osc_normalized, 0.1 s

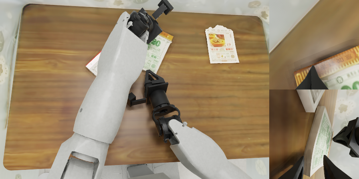R 461 -25 28, 91 10 -41, 41 5 91, 30. L 653 -60 35, 46 -46 -76, -81 -58 -14, 0. Camera 279 123 634, 21 -14 -97, -12 -99 12

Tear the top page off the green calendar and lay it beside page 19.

[0.024, 0.004, -0.001, 0.000, 0.000, 0.000, 0.33, 0.002, 0.002, 0.003, 0.000, 0.000, 0.000, 1.00]
